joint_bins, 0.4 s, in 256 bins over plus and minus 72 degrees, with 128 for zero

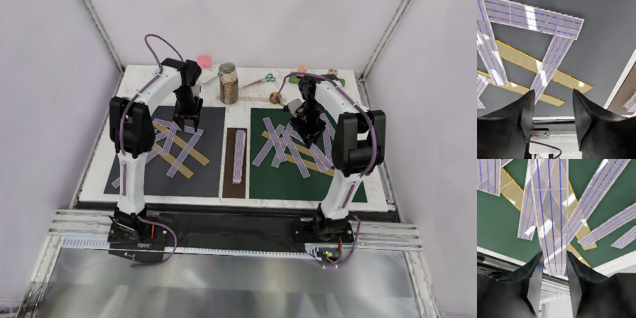R joints 7 106 84 -71 1 -29, 302 -284 93, -4 0 -100, 60 -80 -2, 27. L joints -20 127 115 -77 0 -16, 374 160 88, 0 0 -100, -7 -100 0, 44. Camera -199 -35 866, 49 1 -87, 1 -100 -1

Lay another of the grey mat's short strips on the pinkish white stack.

156 139 142 126 128 190 62 143 131 131 128 129 145 136
